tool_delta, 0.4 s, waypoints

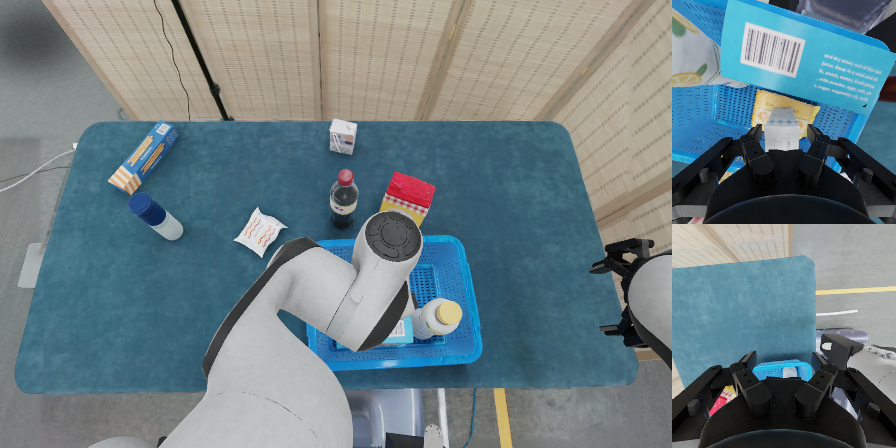R 429 549 91, 0 100 0, -9 0 -100, 84. L 80 726 142, 1 100 0, -96 1 -29, 70. Camera 848, 2 93 36, 100 -2 0

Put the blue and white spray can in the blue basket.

R501500500501500500501 L500499463499500499501
